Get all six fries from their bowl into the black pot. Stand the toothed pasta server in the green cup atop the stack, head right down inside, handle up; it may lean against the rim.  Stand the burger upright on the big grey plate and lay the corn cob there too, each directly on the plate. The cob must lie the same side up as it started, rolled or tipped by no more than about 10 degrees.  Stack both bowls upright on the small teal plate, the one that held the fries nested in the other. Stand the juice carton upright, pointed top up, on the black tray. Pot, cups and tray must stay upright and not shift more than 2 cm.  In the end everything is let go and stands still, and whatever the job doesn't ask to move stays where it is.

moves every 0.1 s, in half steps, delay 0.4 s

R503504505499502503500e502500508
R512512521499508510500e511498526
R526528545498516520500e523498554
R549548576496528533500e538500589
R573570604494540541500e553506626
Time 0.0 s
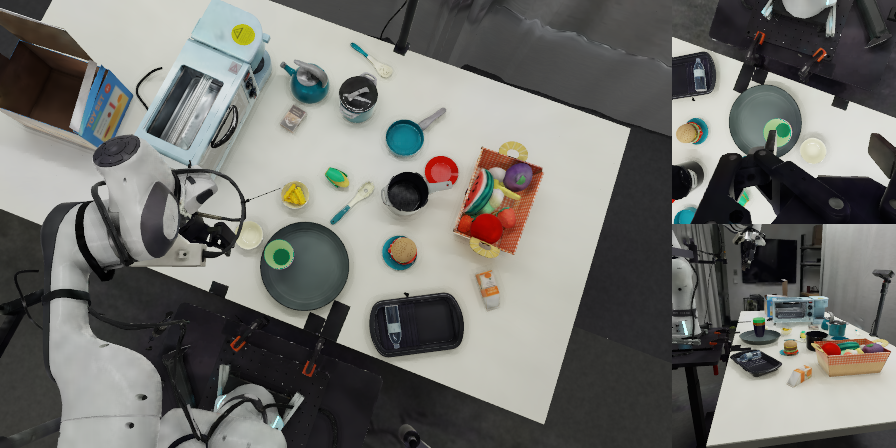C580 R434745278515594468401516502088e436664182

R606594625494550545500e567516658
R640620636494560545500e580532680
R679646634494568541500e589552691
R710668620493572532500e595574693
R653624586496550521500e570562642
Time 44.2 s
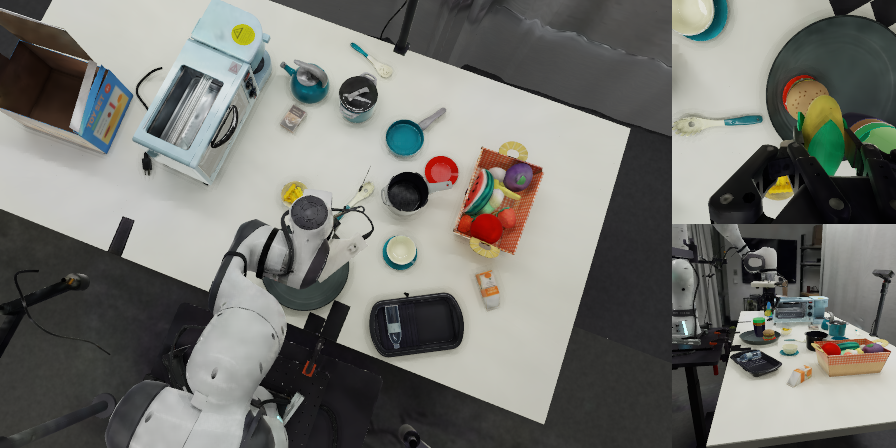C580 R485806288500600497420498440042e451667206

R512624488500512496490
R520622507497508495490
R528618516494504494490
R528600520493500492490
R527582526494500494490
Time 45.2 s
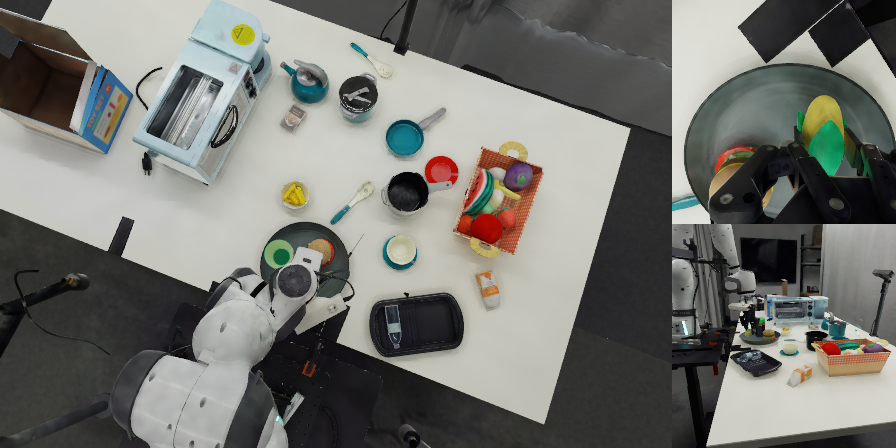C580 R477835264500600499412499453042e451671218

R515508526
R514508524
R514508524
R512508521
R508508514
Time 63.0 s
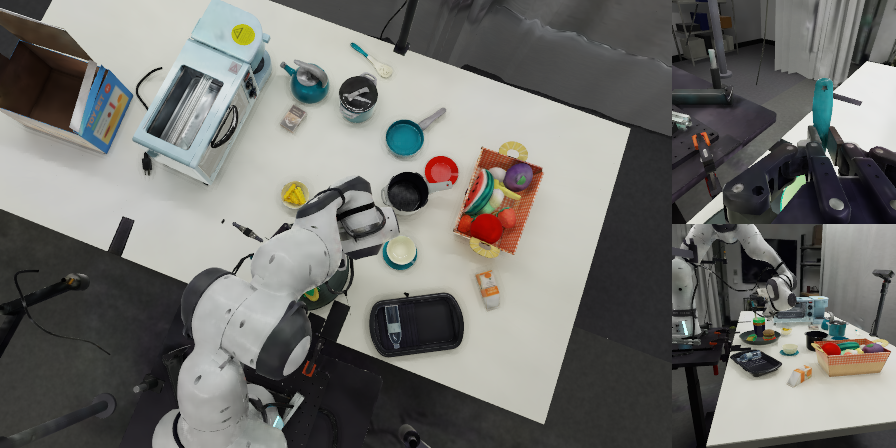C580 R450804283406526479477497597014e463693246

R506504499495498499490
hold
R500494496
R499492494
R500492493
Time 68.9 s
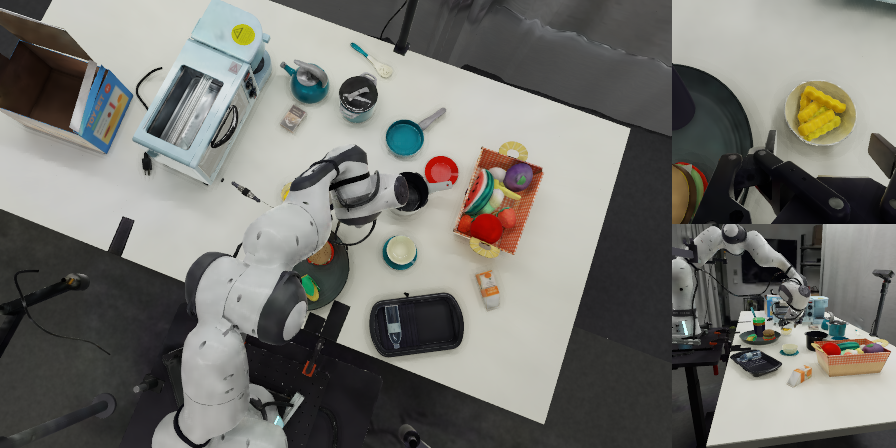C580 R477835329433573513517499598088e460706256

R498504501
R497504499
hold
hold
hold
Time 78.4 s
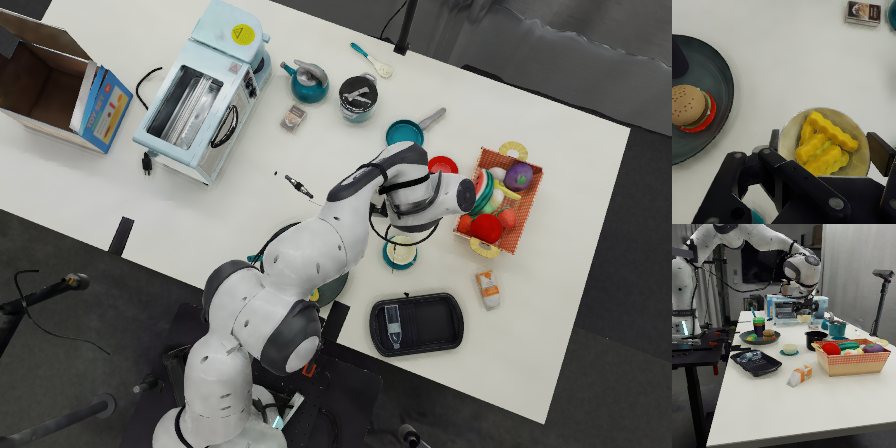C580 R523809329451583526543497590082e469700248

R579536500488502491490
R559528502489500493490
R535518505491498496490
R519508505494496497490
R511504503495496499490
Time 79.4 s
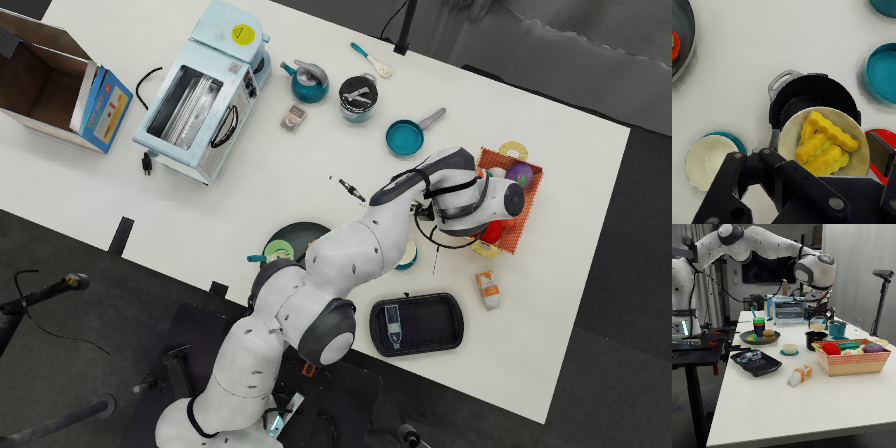C580 R553814327460588525552499586082e484715250

R502502496
hold
hold
hold
hold
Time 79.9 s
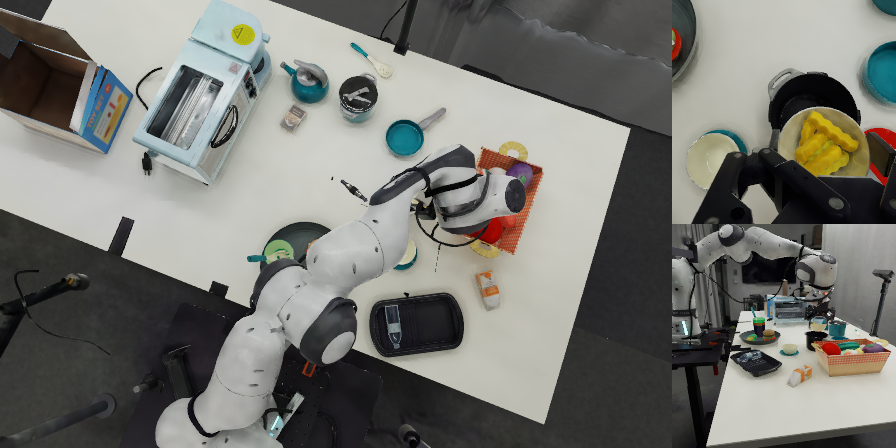C580 R554814327460589523551500586082e484716250

R498502501493500488490
R497508499485500474490
R495514503475500454490
R491520508468500438490
R482522506463500429490
R479522503461500426490
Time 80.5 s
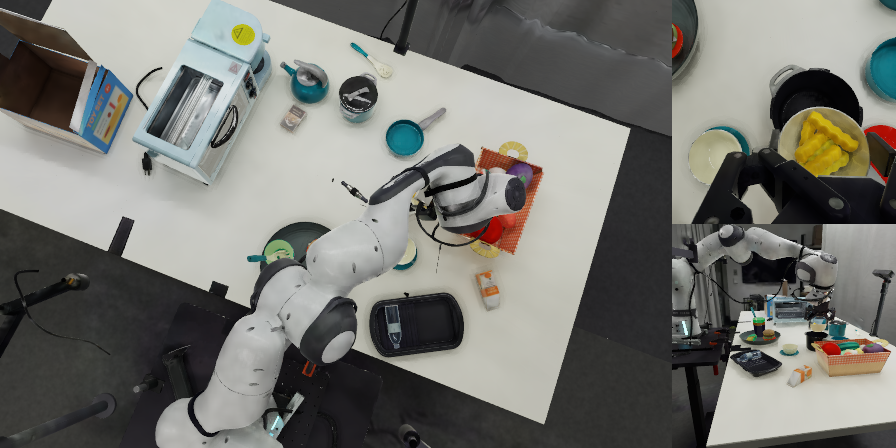C580 R555815326462590521550501586082e482717251

R484520496465500428490
R494522490467500431490
R504522486470500437490
R511520487472500440490
R514516489473498442490
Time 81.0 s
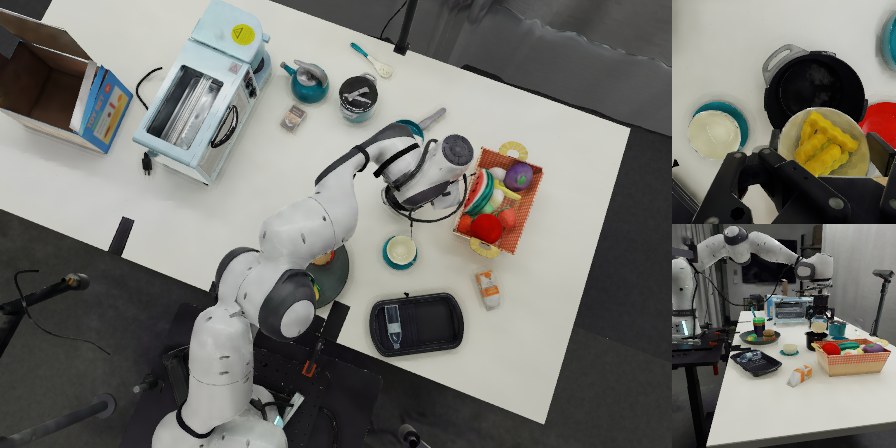C580 R553818329498600498550503586082e465716259

R514514492474498444490
R511510496474496444490
R512506500474494444490
R513502506474494444490
R512500509474494444490
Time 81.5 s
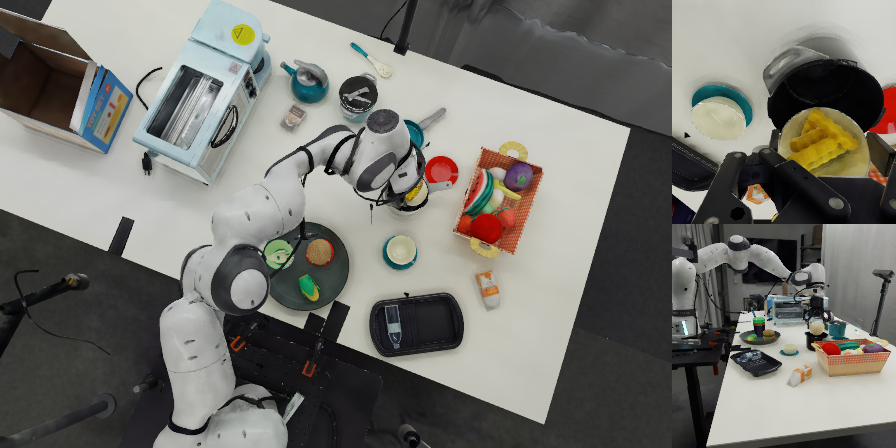C580 R550822328534591476552503585082e445725265

R513496506473496446490
R511492503472496449490
R509490504476496459490
R509488507481496467490e503542498
R509486507488498479490e507516500
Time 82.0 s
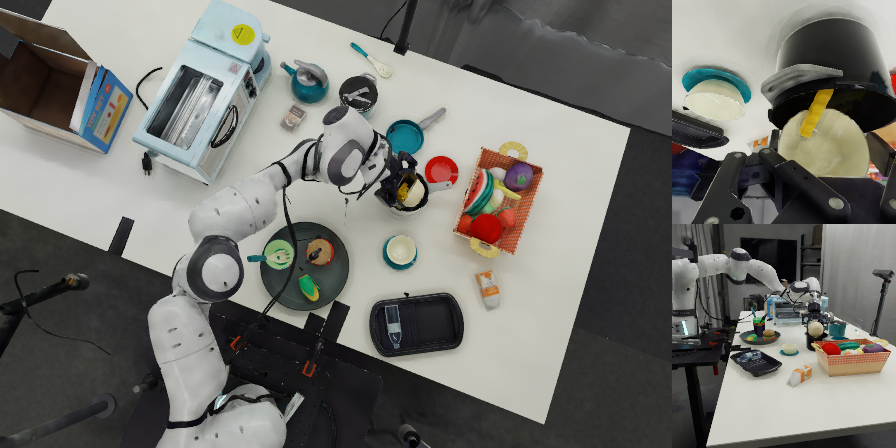C580 R551824327561569462552501585082e434740267

R506486506495498491490
R503492505
R502494503
R501496502
R499496503
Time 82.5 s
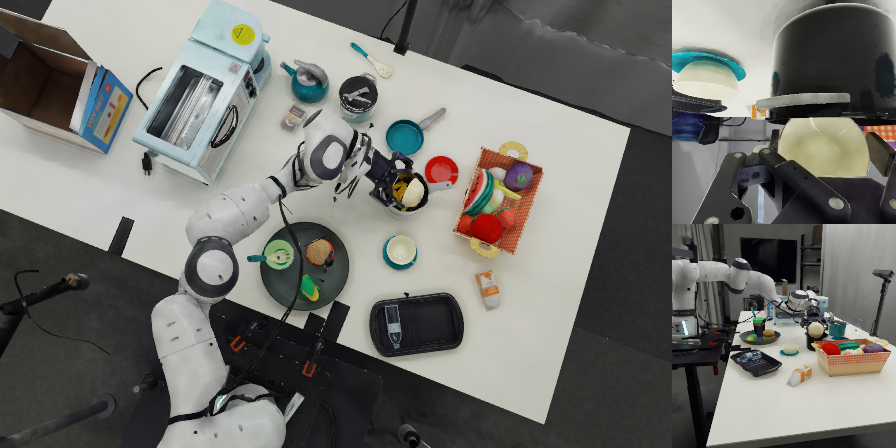C580 R552823327576546455551500586082e431753267

R497498502
R497498502
R494500501
R496502500
R496502498
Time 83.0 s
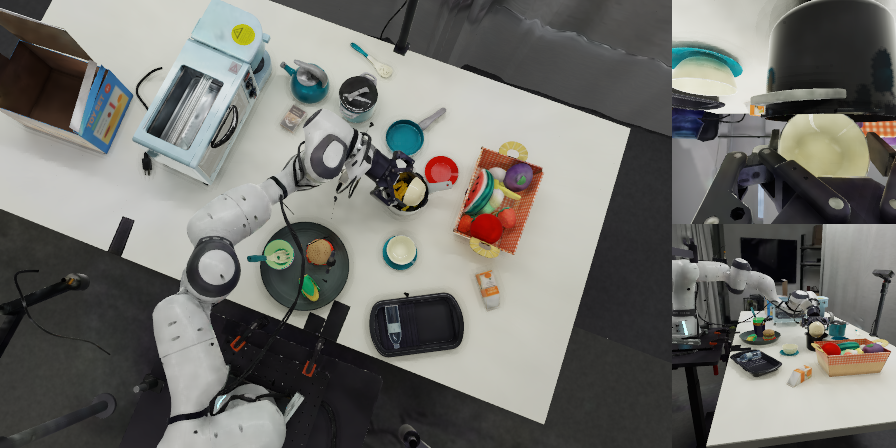C580 R553823327577545455551499586082e432753267

R498502497
R500502496
R501502495
R502502496
hold
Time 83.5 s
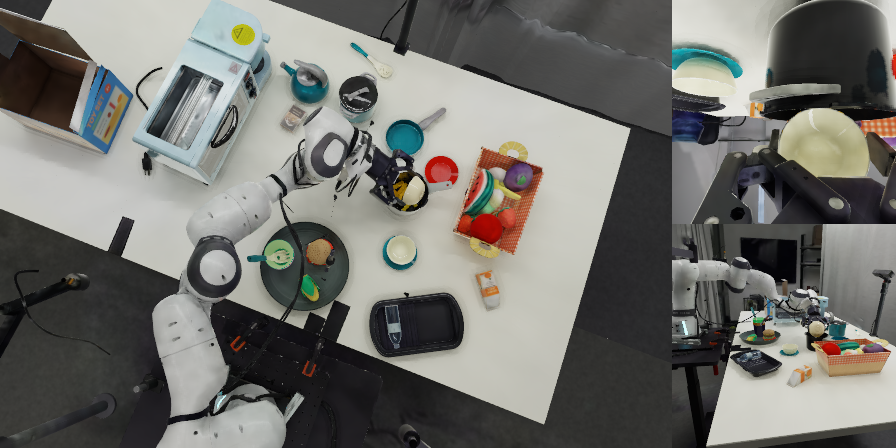C580 R552822328576547455551499586082e432751267

hold
hold
hold
R499492503507500512490
R499486503514500524490
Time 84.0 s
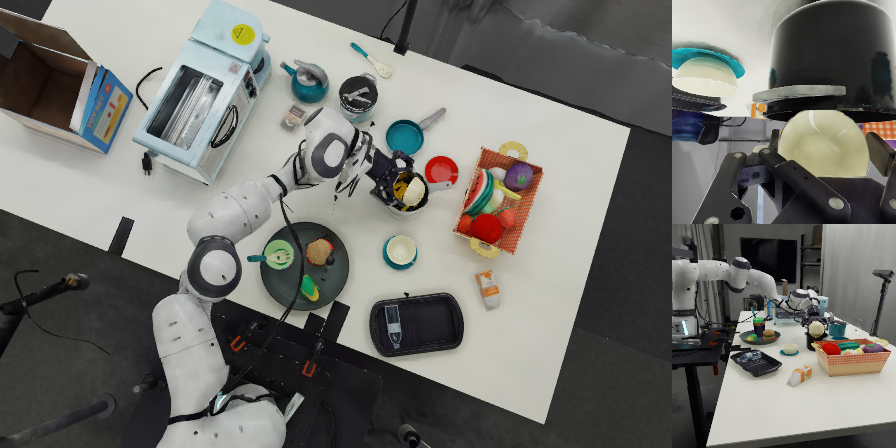C580 R552823327576547455551501586082e433750267

R497474502529500546490
R493466504541502566490
R489456502550502582490
R485448502556502592490
R480444486560504595490
R477442469561506596490
R476464428564510592490
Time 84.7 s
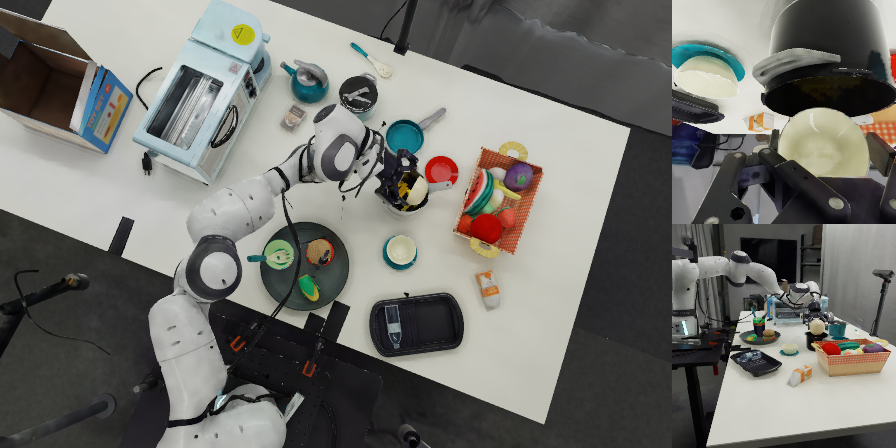C580 R553819328566564461550502587082e435740266

R476486391564514592490
R473524363563518591490
R471550352562520589490
R474560357560520583490
R482560367559520577490
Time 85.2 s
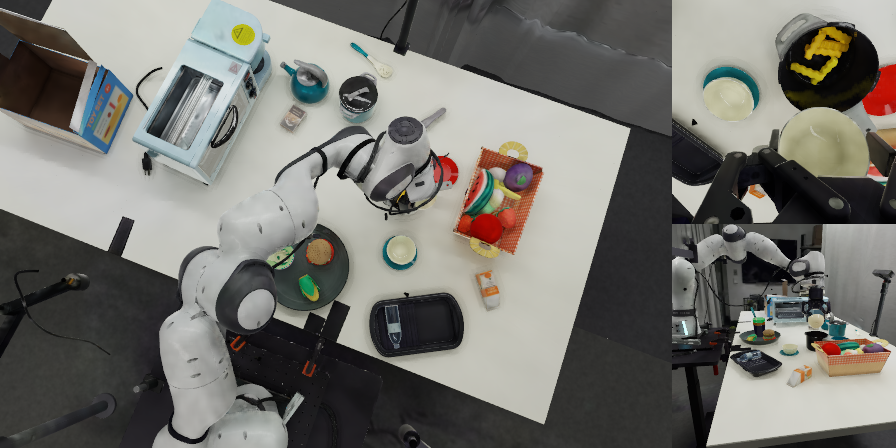C580 R554810321518598488552501586082e453710258

R489548398553520566490
R497538423547520556490
R502536457534516538490
R506544478522514526490
R508548493509510516490
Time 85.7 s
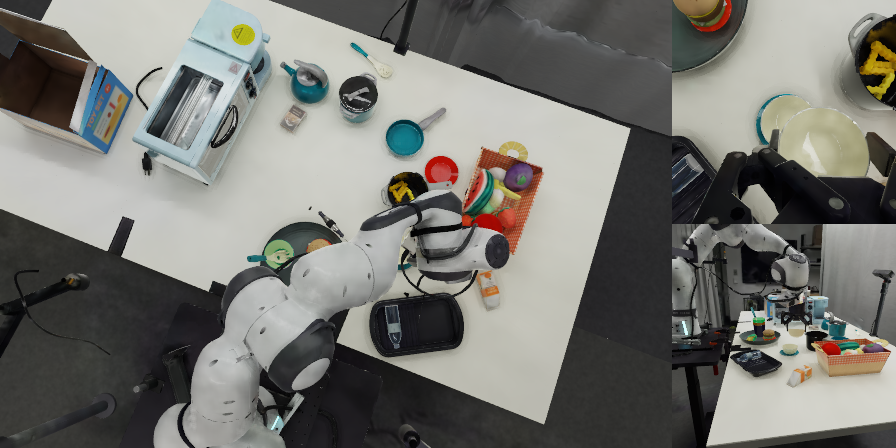C580 R550819294465591524559501581082e476697243

R508546502503508510490
R514540504499508505490
R519532501500508504490
R524528493499508503490
R524526490499510503490
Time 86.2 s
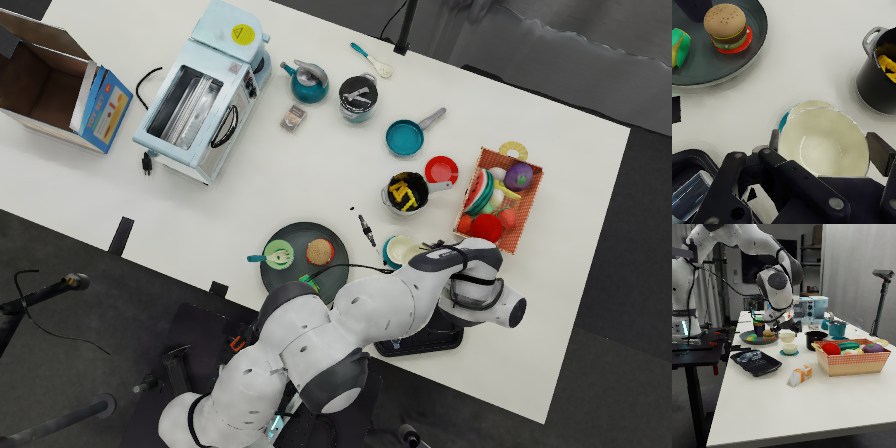C580 R548823285449575542562499578082e488700236

R524524490498510504490
R524524490498510504490
R524524490498510504490
R523524489498508504490
R516518491498506504490
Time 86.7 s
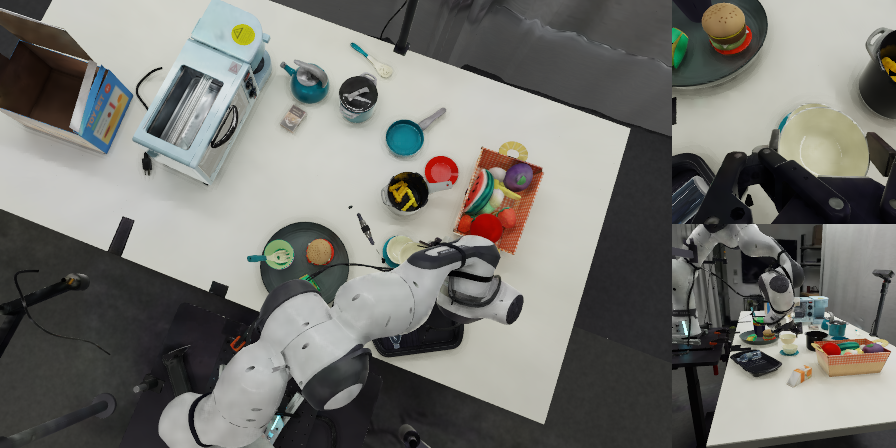C580 R547824287448575542562498579082e489701237

R509508495
hold
R499494503
R498492504
R497494502
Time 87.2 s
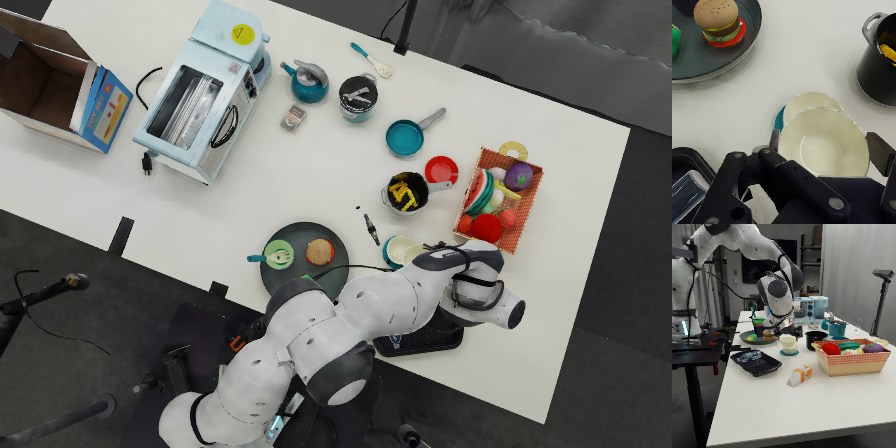C580 R550828285449574543564499576082e490704238

R496496500
R495496499
R495496499
R495496499
R495496499
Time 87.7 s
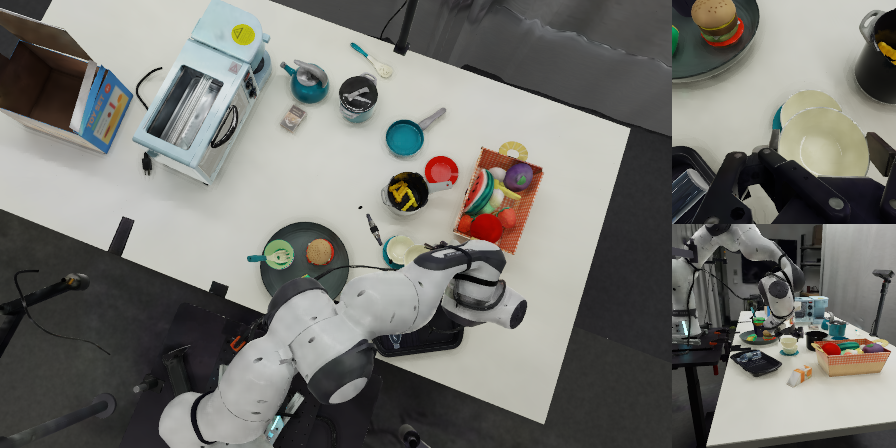C580 R551828286449574544565500576082e491705238

R496496498
R496496498
R496496498
R496498498
R496498498
R498498497
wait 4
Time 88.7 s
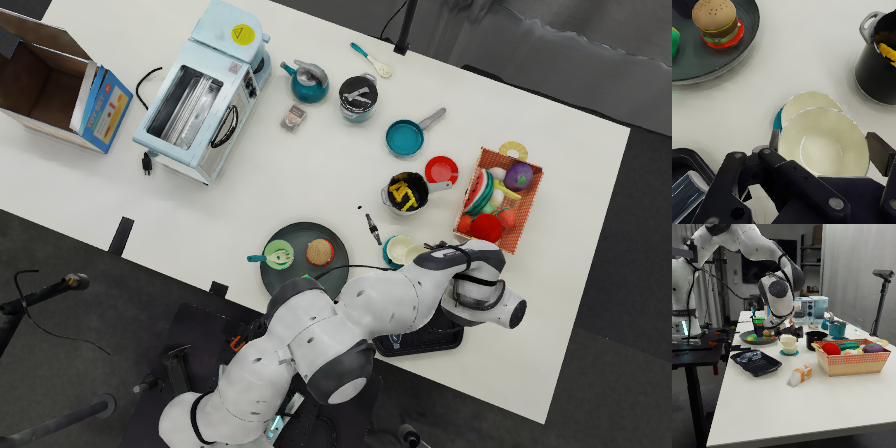C580 R550827286449574544565500576082e490705238

hold
R488506512
R475510521
R464514533
R461516539
R466522541
R470524541
R483528531503506498490
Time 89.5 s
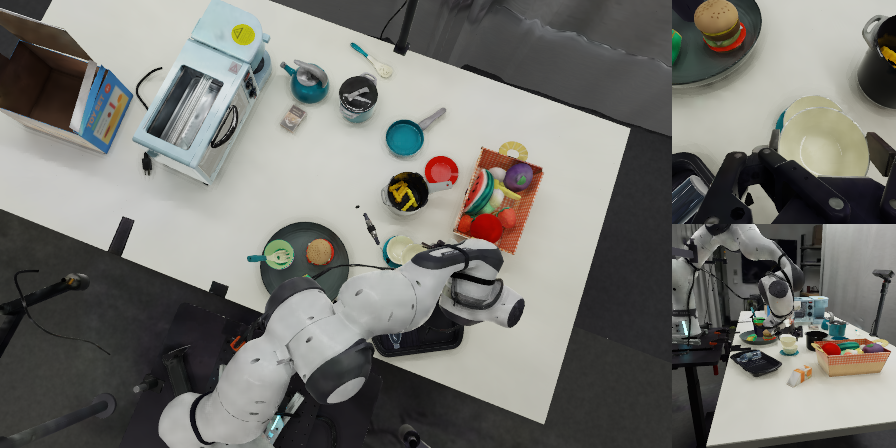C580 R548827287448574543564501577082e490704239

R493530523503506498490
R504532514503506498490
R509536511503506498490
R512538509502506496490
R513540511
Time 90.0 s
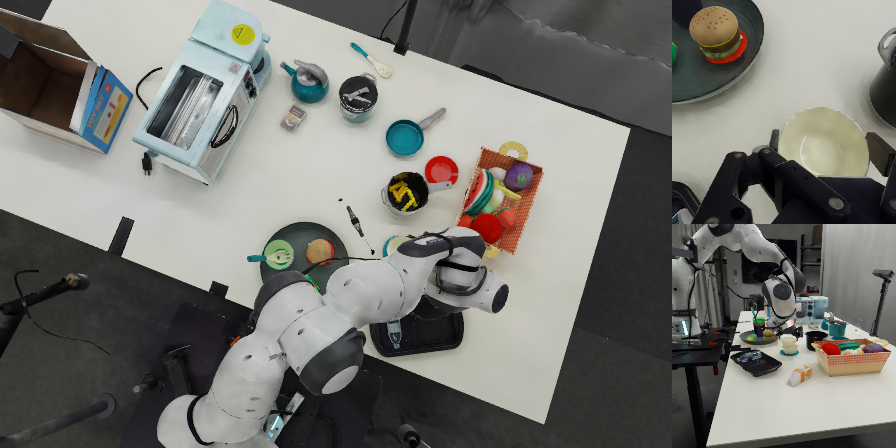C580 R540831292447574541563502578082e486704242

R513538511
R513534511
R515528510
R515524510
R518522510
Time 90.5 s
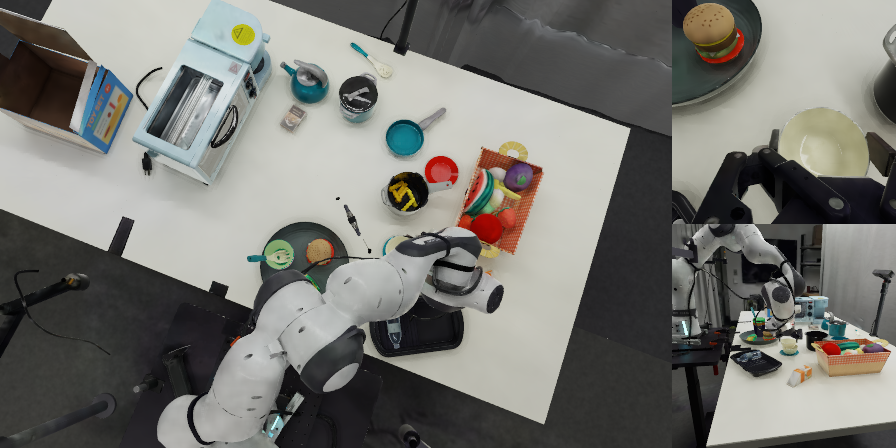C580 R539833292448574542564502577082e486705242

R516522511
R514520508
R513514506
R509508504
R506502503
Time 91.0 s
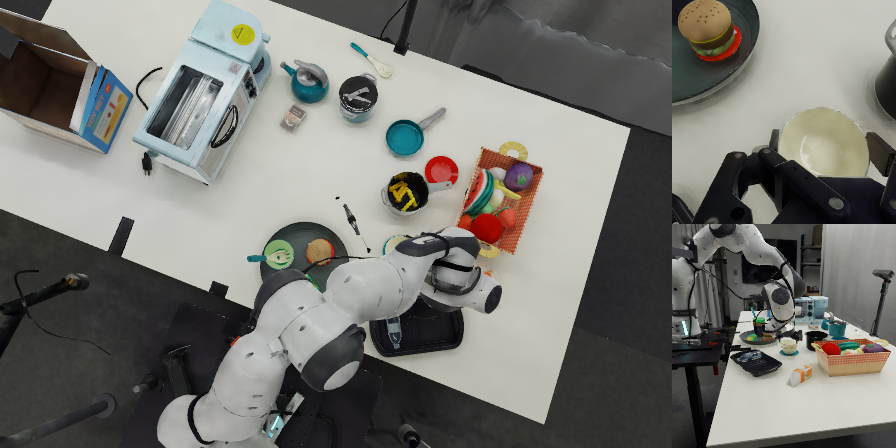C580 R540835293448574542565502576082e486706243

R504498502
R501496502
hold
R497498499
R496498498
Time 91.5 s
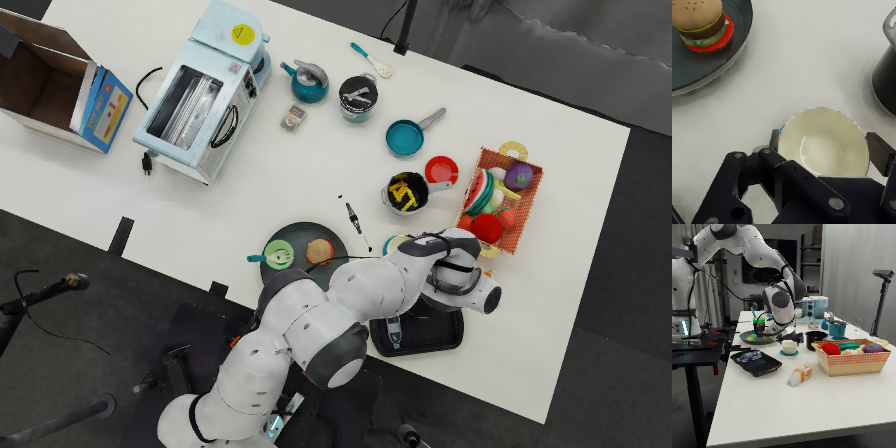C580 R541838293450574544565500576082e488708243

R496498498
R496498498
R496498498
R496498498
R496498498
R496498498
R496498498
R496498498
R496498498
R496498498
R497498499
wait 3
R497498499501498502514
R497498499500498500506
R500498500500500500506
hold
hold
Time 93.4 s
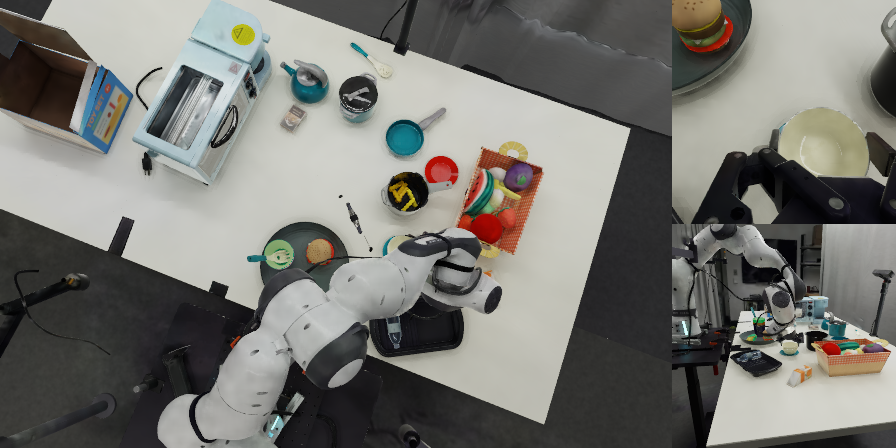C580 R541838294449574544565500576082e488708243

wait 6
R504486495
R508474493
R513456487
R518444483
R546436464497510499500
R575432449496520500500
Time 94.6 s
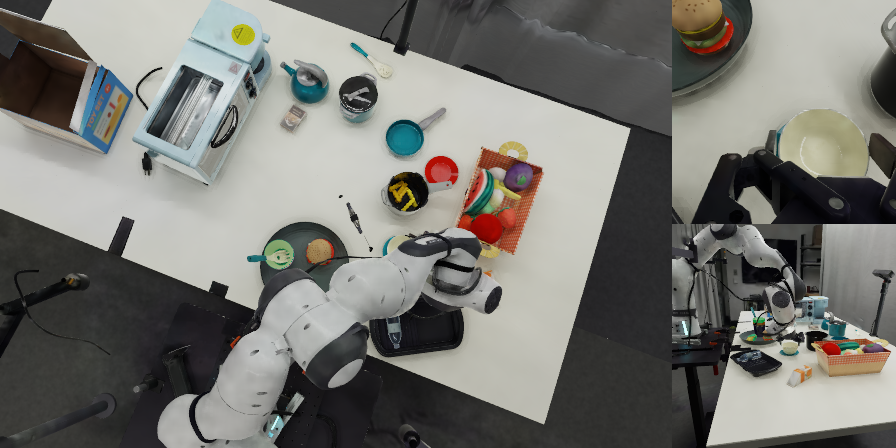C580 R542837294449574544565500576088e488708243

R607442430493532500500
R630452417493540500500
R644470413491544501500
R653484417491544501500
R655502425493546500500
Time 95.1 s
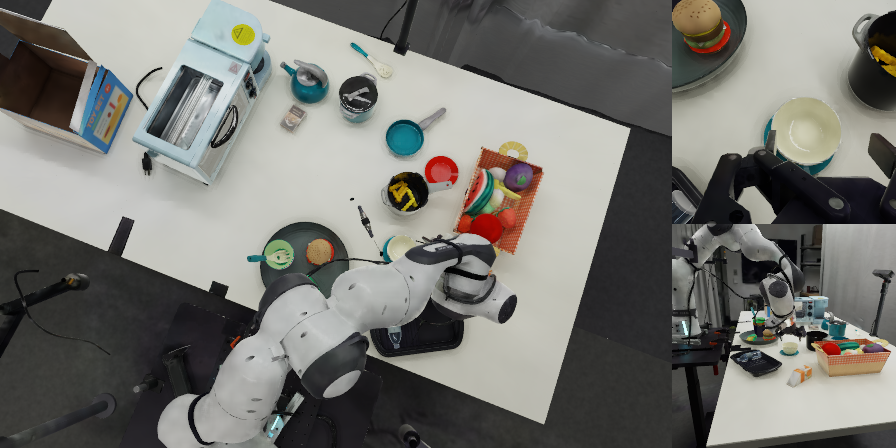C580 R551828289454576547569498572088e488704240

R661520431493546500500
R654542438491542501500
R648556443491540501500
R630562456491534501500
R614564465491530501500
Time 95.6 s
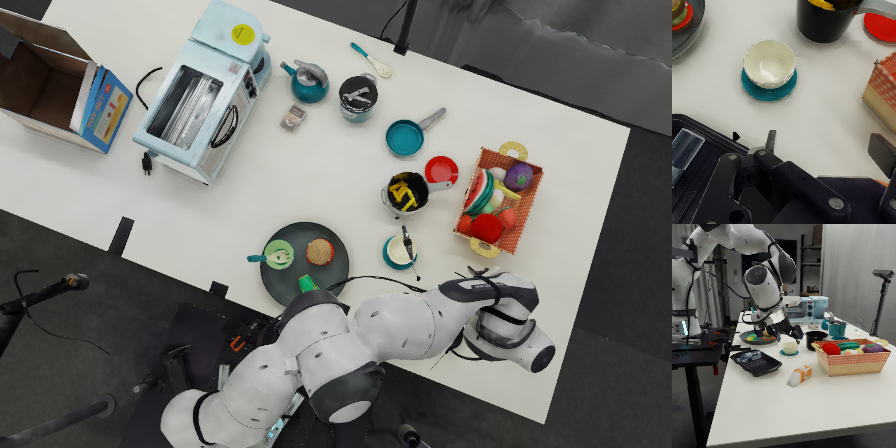C580 R577820270470579554586498551088e496704232

R590556480493522500500
R574548491493518500500
R552536502495512499500
R537528508496508498500
R526522513497506499500
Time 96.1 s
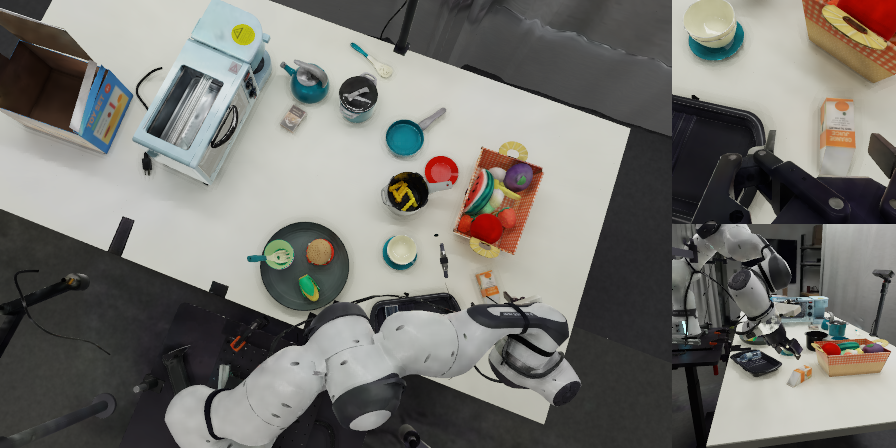C580 R599825257482580557595500530088e506714227

R523520512499506498500
R520518511499506498500
R519518509
R515518505
R511514503
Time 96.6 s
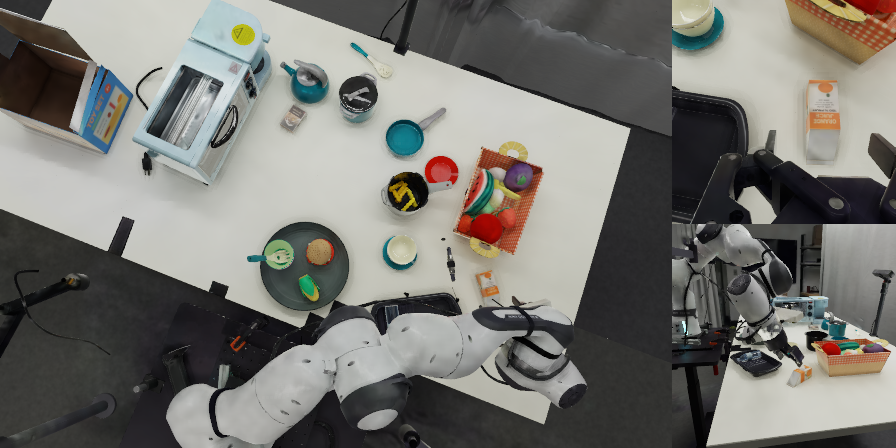C580 R605828256484581556596501526088e509719226

R507508500
R504502500
R502496499
R500494500
R498496501
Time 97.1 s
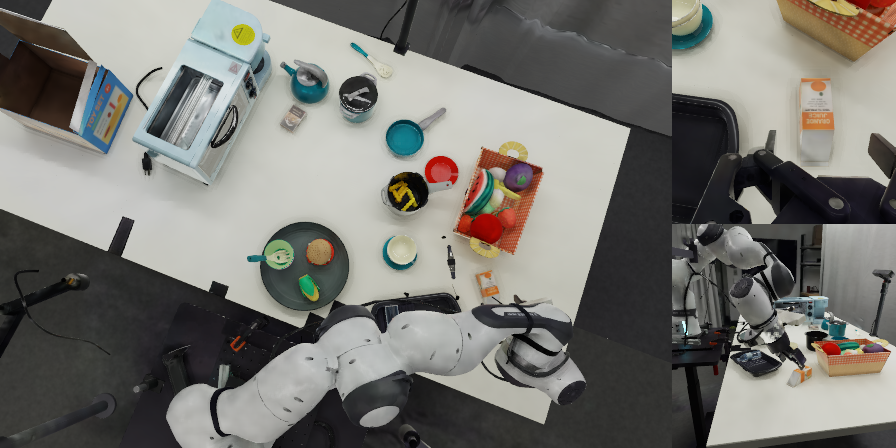C580 R607831257486582556597501524088e509721227

R496496500
R496498500
R496498500
R496498500
R496498500
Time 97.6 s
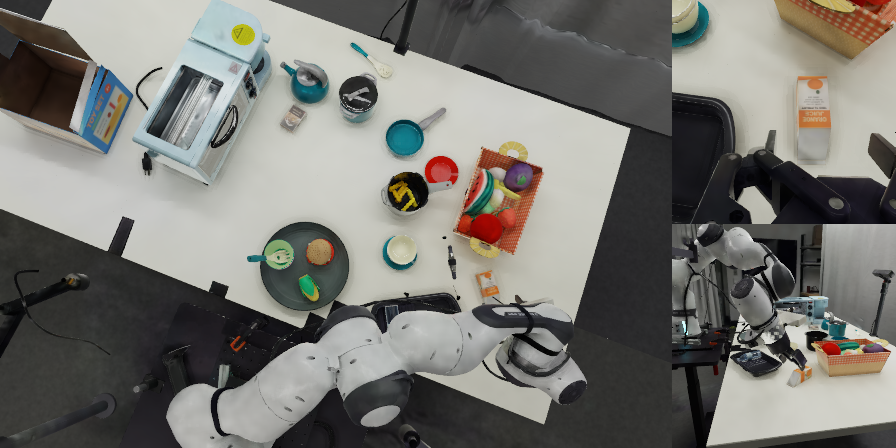C580 R607831257486582556597500524088e510722227

R496498500
R496498500
R496498500
R496498500
R496498500
R496498500
R496498500
R494514510500498500500
R493532520500496500500
R491548528
R495564531
R502568527
R507566524498496497500
R511554519497496495500
R515542514497496495500
R518532510499496494500
R518524508499496494500
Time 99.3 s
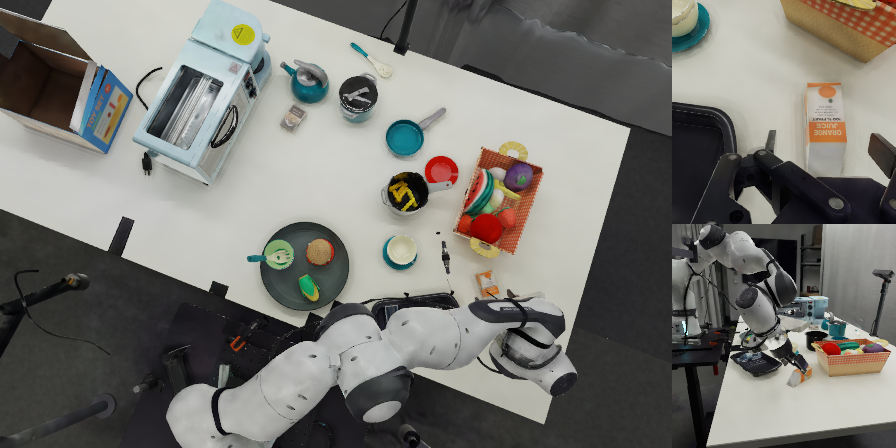C580 R604837261484581557597502524088e510725228

R517520506499496494500
R516518504499498494500
R515518503499498494500
R515518503499498494500
R515518503497496495500
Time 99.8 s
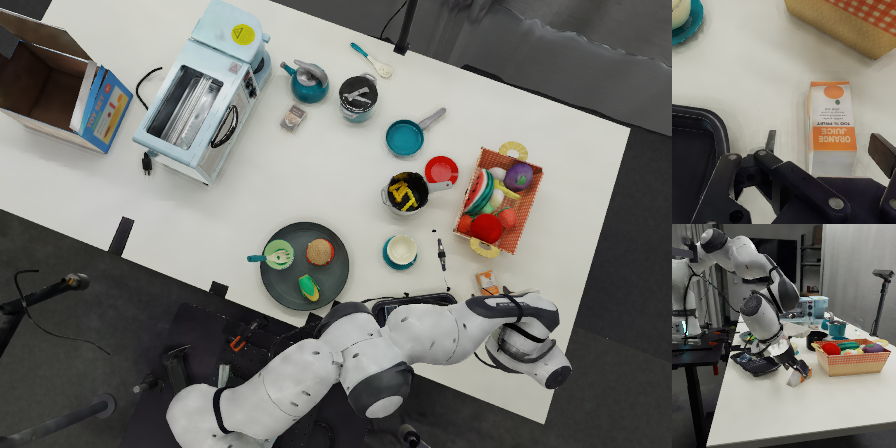C580 R603842263483581556597503525088e510728229

R513516502
R508512502
R506506499
R505500497
R502496496
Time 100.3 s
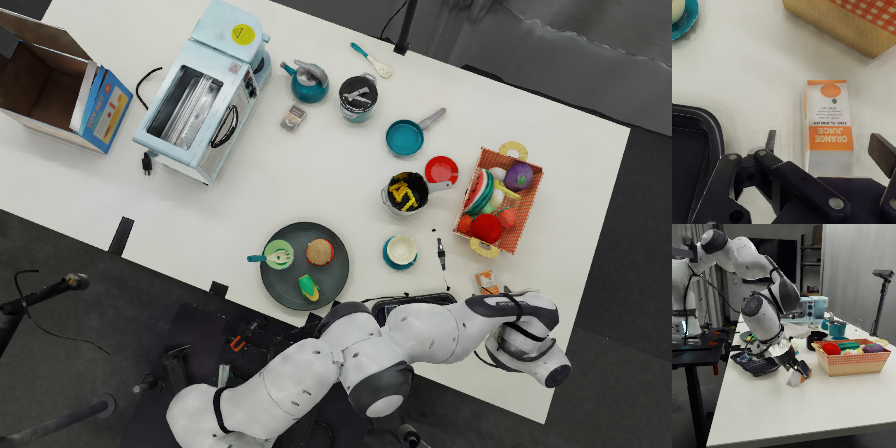C580 R605843264484582556597501525088e511729229

R502496496
R499496498
R497498499
R496498500
R496498500
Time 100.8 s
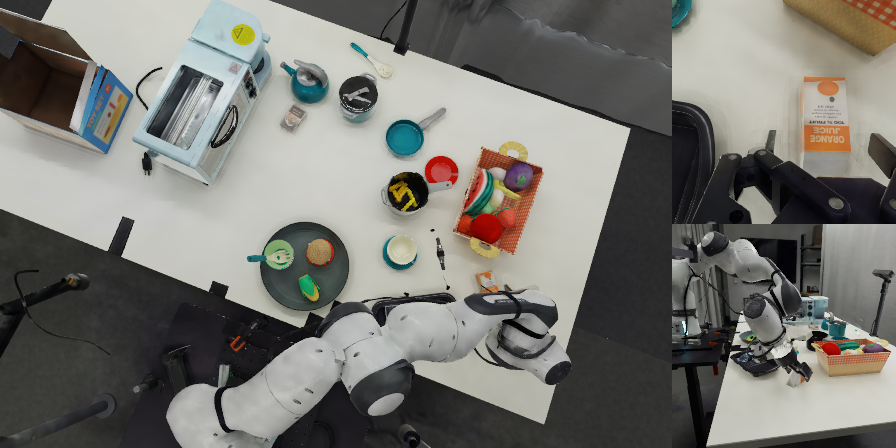C580 R606845264485582555596500526088e511731229

R496498500
R496498500
R496498500
R496498500
R496498500
R496498500
R496498500
R496498500
R496498500
R496498500
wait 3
R499498498500502500460
R499498498500502500460
R499498498500502500460
R499498498500502500460
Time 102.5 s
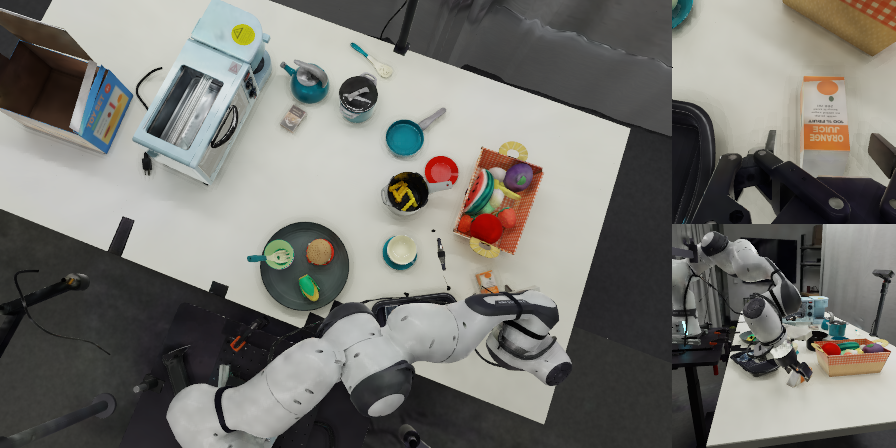C580 R606844264485582555596500527088e511731228

R499498498500500500460
R500498500500500500460
R500496500500500500460
R500498500500500500462
R498498501500500500464
